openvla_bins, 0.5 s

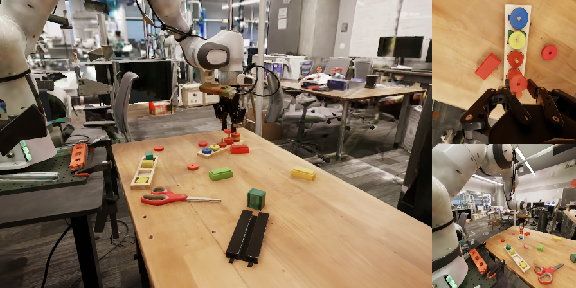R 48 -58 1107, -1 94 35, -76 -24 61, 36. Camera 389, 0 -94 -34

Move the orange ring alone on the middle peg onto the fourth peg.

130 130 126 128 128 128 76
